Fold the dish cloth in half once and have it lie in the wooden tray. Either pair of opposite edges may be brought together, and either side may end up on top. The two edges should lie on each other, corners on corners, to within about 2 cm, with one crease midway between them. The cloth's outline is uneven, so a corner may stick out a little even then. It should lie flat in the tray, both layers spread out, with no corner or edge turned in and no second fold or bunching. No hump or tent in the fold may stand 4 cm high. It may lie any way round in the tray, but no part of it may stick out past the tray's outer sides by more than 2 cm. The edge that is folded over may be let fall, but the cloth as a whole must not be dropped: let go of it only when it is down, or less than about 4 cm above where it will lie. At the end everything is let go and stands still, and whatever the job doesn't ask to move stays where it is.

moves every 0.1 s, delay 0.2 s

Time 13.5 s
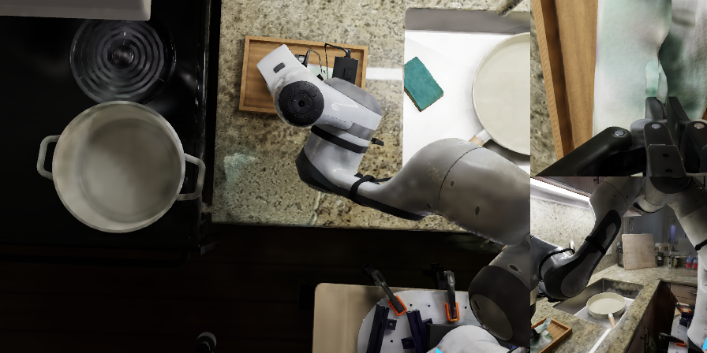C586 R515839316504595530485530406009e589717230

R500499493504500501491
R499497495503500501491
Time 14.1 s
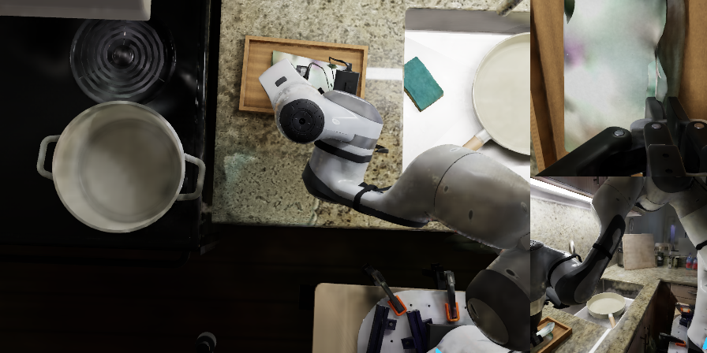C586 R516841314504595532484532407009e588716229

R499498496
R500499498
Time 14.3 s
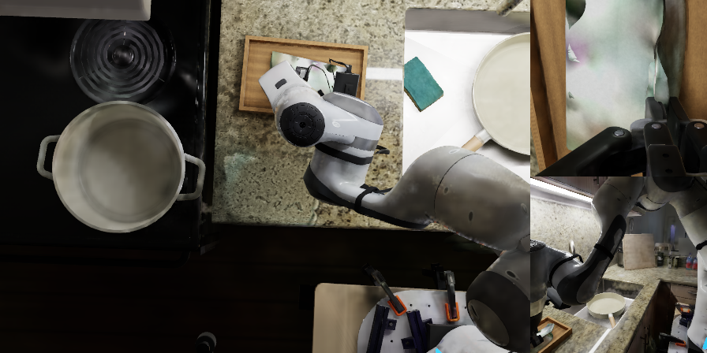C586 R515840313503594533485533407009e588715228

hold
hold
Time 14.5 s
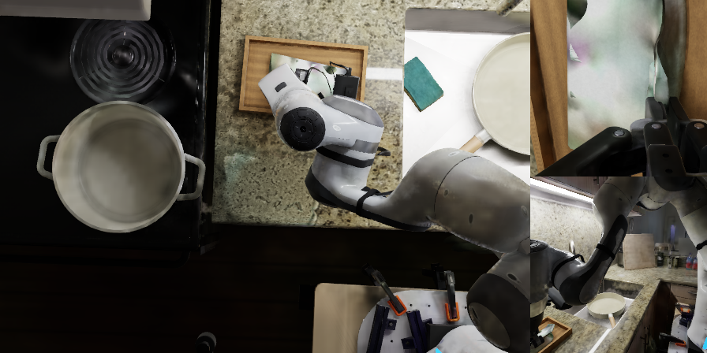C586 R515840313503594534485534407009e588715228

hold
hold
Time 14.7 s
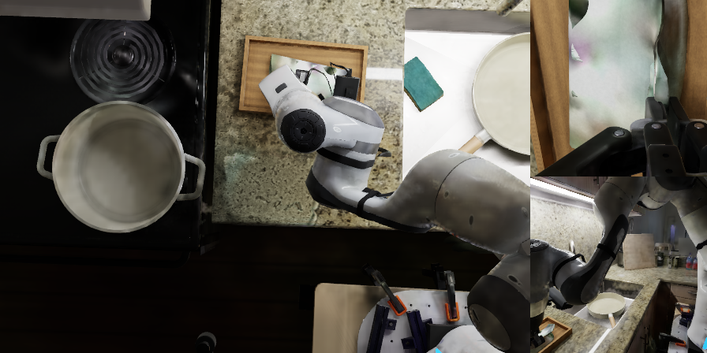C586 R515840313503594534485534407009e588715227

R499501501500500500516
R499501501500500500516
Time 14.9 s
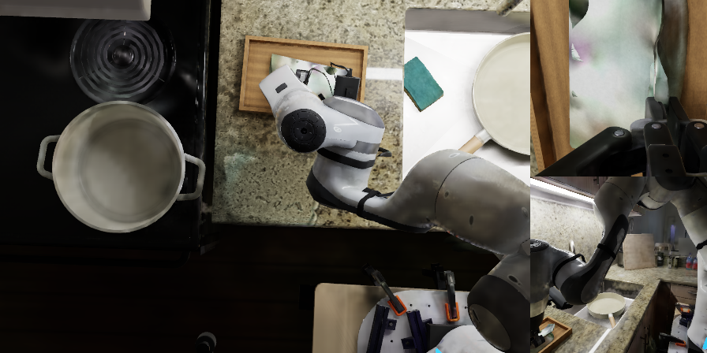C586 R516840313503594534485534407009e588715227

R499501501500500500516
R499500501500500500508
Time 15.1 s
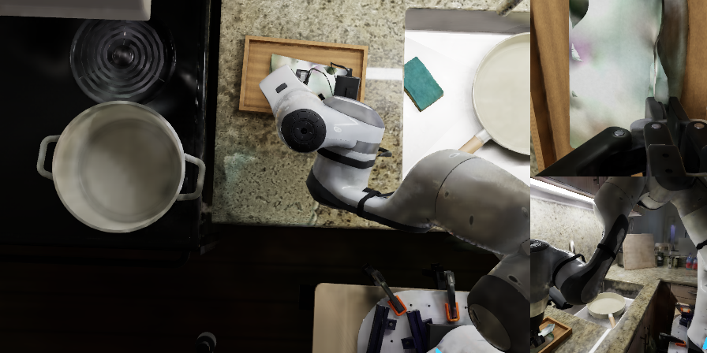C586 R516840313503594534485534407017e588715227

hold
hold
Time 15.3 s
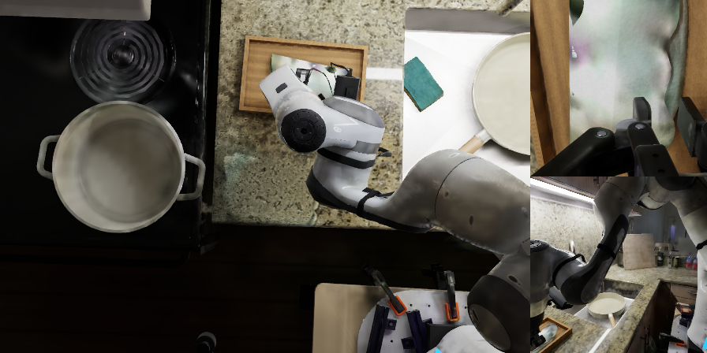C586 R516840313503594534485534407025e588715227

hold
hold
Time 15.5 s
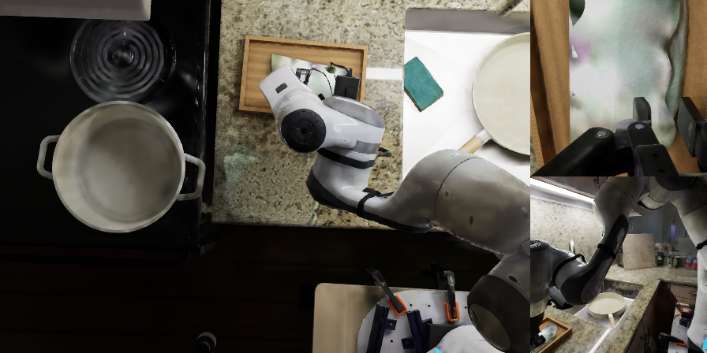C586 R516840313503594534485534407025e588715227

hold
hold
